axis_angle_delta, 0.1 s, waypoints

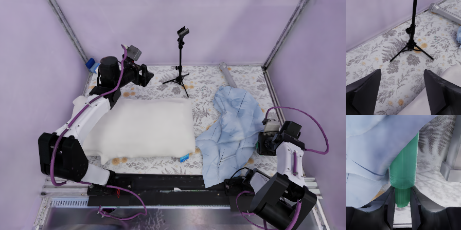R 162 -391 39, 42 -2 -91, -5 -100 0, 20. L 444 144 280, 78 -59 -20, -61 -79 0, 61. Camera -120 9 855, 51 2 -86, 1 -100 -2

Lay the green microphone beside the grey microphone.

right position: 0.4 -0.3 5.8; rotation: 0.03 1.00 -0.08 16.6; gripper: 0.0
left position: 0.0 0.0 -0.1; rotation: -0.79 -0.34 -0.50 0.2; gripper: 6.2
